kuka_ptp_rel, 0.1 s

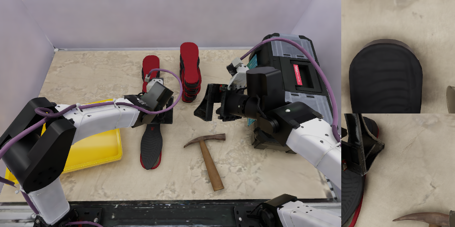R joints 20 70 51 -21 -18 20, 297 -129 178, 57 54 -62, 30 -84 -45, 89. L joints -42 112 69 -18 -23 -33, 357 52 31, 59 -2 -81, -4 -100 0, 89. Camera 0 -7 694, 49 -1 -87, -1 -100 0

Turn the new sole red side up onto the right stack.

R: PTP_REL {A1 -0.45, A2 0.19, A3 0.07, A4 0.90, A5 -1.19, A6 0.40}
R: GRIP(90.1)
L: GRIP(90.1)
